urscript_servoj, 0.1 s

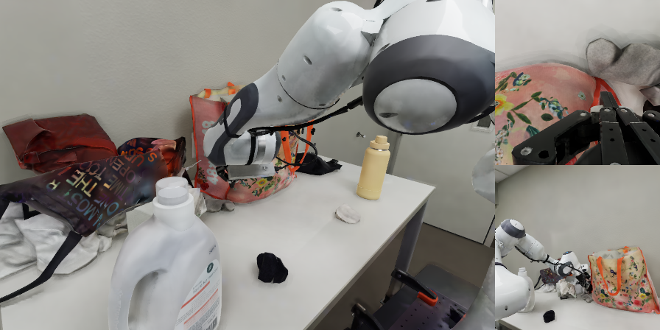R joints -111 -50 121 -113 57 157 -5, 693 110 103, 46 -15 -88, 30 96 -1, 0. Camera 31 576 450, 74 -59 -32, -61 -79 6
servoj([-1.9299, -0.8706, 2.1081, -1.9692, 0.9915, 2.7364, -0.0807])
rq_move(255)

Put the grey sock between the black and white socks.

servoj([-1.9450, -0.8933, 2.1235, -1.9484, 1.0105, 2.7550, -0.0722])
